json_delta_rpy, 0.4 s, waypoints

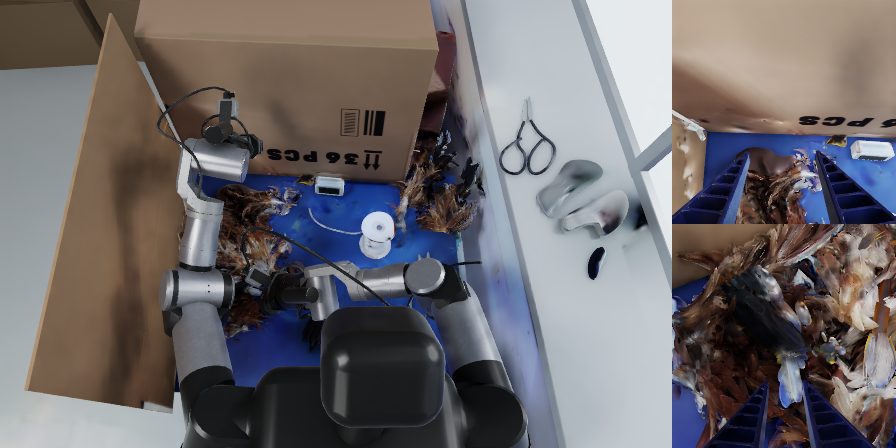R 355 240 54, 22 69 -69, 93 -36 -6, 30. L 669 256 309, 71 -2 -70, -3 -100 0, 59. Camera -19 34 1275, 43 -1 -90, -2 -100 0

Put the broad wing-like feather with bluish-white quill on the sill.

{"right": {"position": {"x": 1.7, "y": 0.6, "z": -8.0}, "rotation": {"roll": 0.4, "pitch": 1.7, "yaw": 1.3}, "grip": 0.31}, "left": {"position": {"x": 0.0, "y": 0.1, "z": -0.1}, "rotation": {"roll": -0.1, "pitch": 0.0, "yaw": 0.1}}}
